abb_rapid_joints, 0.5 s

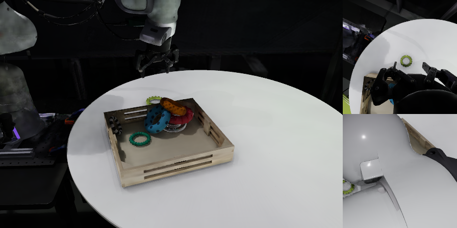R joints -59 5 60 -129 13 122 59, 484 56 114, -14 27 -95, 90 43 -1, 89. Camera 518 -846 508, 2 85 -53, 100 -3 0
MoveAbsJ [-59.0,4.6,59.6,-129.3,12.8,121.9,58.9], vmax, fine, tool0;
g_MoveTo 88.6;

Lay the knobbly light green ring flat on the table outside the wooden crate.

Stop;
